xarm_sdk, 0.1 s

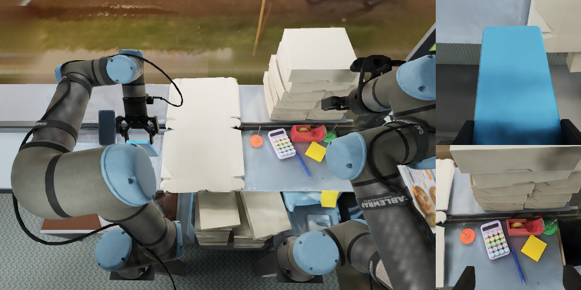R 372 -375 440, 51 -1 -86, -2 -100 0, 88. L 357 281 249, -63 1 -77, 2 -100 -3, 85. Camera -84 -30 1004, 50 3 -87, 1 -100 -2
right.set_servo_cartesian([372.0, -375.0, 440.0, 179.8, -30.4, -1.1])
right.set_gripper_position(850)
left.set_servo_cartesian([356.8, 281.0, 249.3, -177.5, 39.2, 2.7])
left.set_gripper_position(825)

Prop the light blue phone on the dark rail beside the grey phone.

left.set_servo_cartesian([365.7, 348.7, 214.3, -178.2, 55.2, 1.3])
left.set_gripper_position(724)
